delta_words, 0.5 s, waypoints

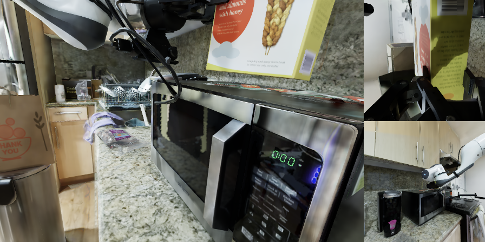R 70 -107 302, 76 6 -65, 65 1 76, 46. Camera 321, 2 27 96, 100 -6 0

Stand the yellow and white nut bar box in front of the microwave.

R left 100 down 8 near 71 tipaway 1 cw 9 tipright 1 close 35
